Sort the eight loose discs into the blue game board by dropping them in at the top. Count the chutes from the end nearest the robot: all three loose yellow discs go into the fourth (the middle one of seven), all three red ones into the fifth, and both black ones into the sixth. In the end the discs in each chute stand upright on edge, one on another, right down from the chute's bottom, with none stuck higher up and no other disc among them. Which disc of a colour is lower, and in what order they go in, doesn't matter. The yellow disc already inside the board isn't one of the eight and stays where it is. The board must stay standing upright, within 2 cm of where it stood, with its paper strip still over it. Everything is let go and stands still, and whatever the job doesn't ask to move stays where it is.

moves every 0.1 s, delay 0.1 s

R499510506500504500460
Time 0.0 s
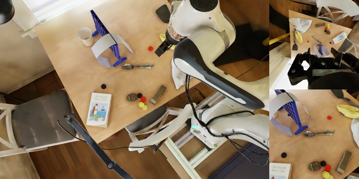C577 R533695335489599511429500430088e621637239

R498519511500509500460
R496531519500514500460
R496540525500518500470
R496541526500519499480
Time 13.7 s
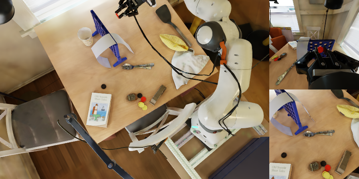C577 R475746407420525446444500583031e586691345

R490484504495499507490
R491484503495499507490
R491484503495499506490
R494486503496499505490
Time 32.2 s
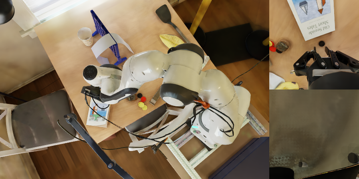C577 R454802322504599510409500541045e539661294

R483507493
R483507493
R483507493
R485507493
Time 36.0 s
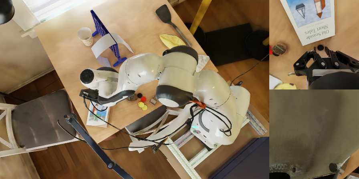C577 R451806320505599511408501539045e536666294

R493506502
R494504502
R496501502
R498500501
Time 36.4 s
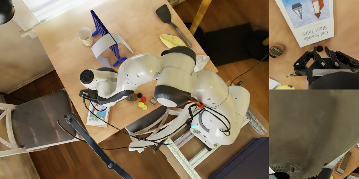C577 R449808320504599511408500539045e535667295

hold
R501498500
R502499500
R502499500
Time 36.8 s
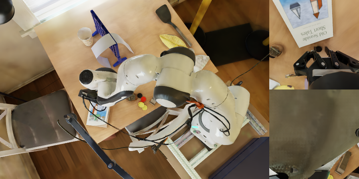C577 R448808321504599511408499539045e534668294

R502499500
R502499499
R502499499
R502499499
R502499499
R502499499
R502499499
R502499499
R502499499
R502499499
R502499499
R502499499
R503501499
R503503498
R503503498
R502504499
R501504500
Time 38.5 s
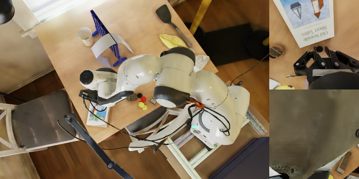C577 R449809320505599511408500539045e534668294

R500504500
R499505501
R499505501
R499506501
R498507501
R498507501
R497508501
R497508501
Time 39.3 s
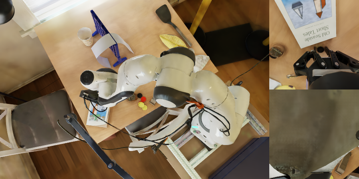C577 R450809320506599511408501539045e534668294

R496509501
R496509502
R496509502
R495510502
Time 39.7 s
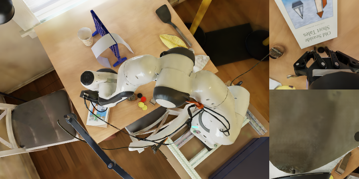C577 R451810320506599511408501539045e534668294

R495510502
R500500500500500500500
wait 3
R498500501
R495501502
R495502502
R495502502
R495503502500500500460
R495504503500500500460
R496504502500500500460
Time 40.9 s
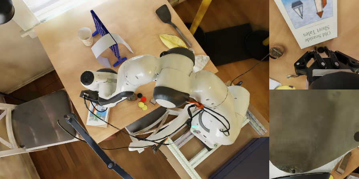C577 R450810320506599511408501539036e534668294

R497505502500500500470
R497505501500500500470
R497505501500500500470
R497505501
R497505501
R497505501
R497505501
R497505501
R497505501
R497505501
R497505501
R500500500
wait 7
R500487500
R500474500
R500451500495502504490
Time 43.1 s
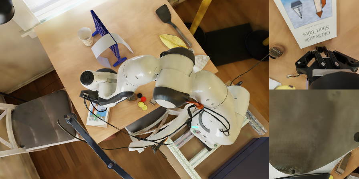C577 R450809320506599512408501539031e535667294

R501431500489504509490
R504418501484505512490
R509412505481505515490
R512413510480505516490
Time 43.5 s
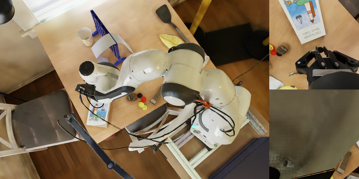C577 R447793321497600502411496545031e542659295

R514416511480504516490
R514420515481504516490
R512423518481504516490
R510426525481505516490
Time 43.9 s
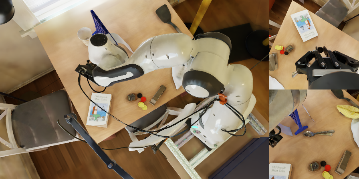C577 R448768326479596482416492554031e557648298

R509428531482505516490
R507433540482505517490
R504436546481505518490
R501442554481505518490
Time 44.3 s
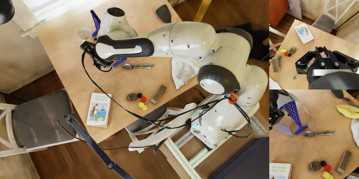C577 R451748336462587467422490562031e568643299

R499448561481505519490
R497460560483505517490
R494471557484504516490
R491480554485503515490
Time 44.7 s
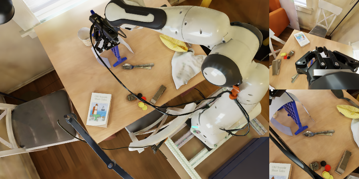C577 R454733352447573457429489569031e573643305

R490487540489502512490
R490490542489502511490
R491491545489502512490
R492490552488503513490
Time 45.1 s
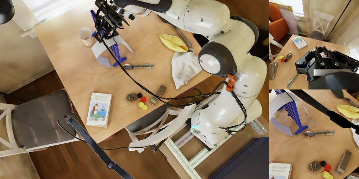C577 R454730363439562451433491573031e574649314

R494492546490503511490
R495496549490503512490
R495499551489503512490
R494500555488504513490
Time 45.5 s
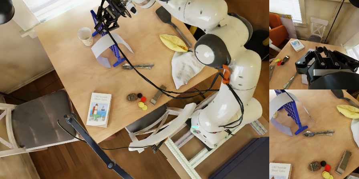C577 R453729374432552448436493577031e574657323

R495500547490503511490
R494505549489503512490
R493507550489504512490
R492509553488505513490
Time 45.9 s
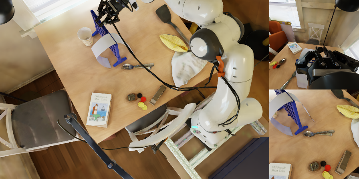C577 R453730385426540446439495579031e573668331

R493508547490504511490
R493511542490504510490
R492510536491504509490
R490509531491504508490
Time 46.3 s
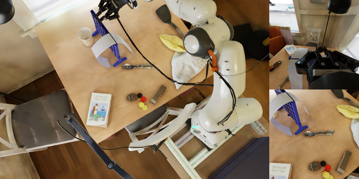C577 R451735394422528445442496581031e571681338

R490508527492504507490
R491506524493504506490
R493504522495503505490
R495502521495503504490
